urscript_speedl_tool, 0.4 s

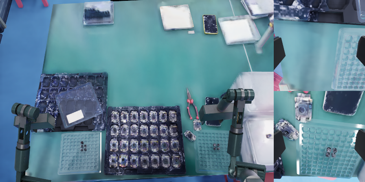R 347 1114 413, -1 100 -1, 100 1 7, 80. L -478 1128 384, 1 100 5, 100 -1 9, 80. Camera 1245, -2 89 46, 100 2 0

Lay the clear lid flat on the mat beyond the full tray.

speedl(in_tool([0.004, 0.002, -0.004, 0.00, 0.00, 0.00]), a=5) # right
rq_move(0) # right
speedl(in_tool([0.156, 0.053, 0.065, -0.21, 0.64, -0.50]), a=5) # left
rq_move(0) # left
